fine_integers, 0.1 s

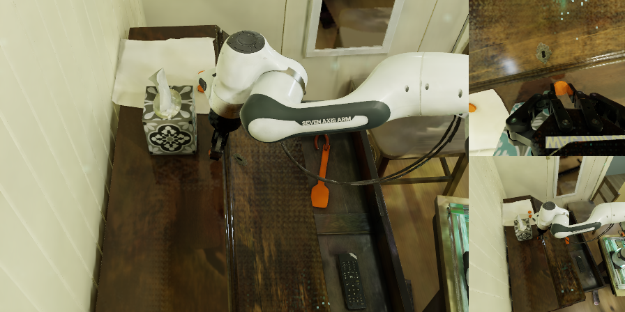R 738 -91 430, 19 0 -98, 1 100 0, 31. Camera 579 642 1374, 10 -61 -79, -99 -15 0
73751,-9149,43003,168,29516,-43,3054

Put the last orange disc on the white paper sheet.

73773,-10438,43136,-204,29684,88,0
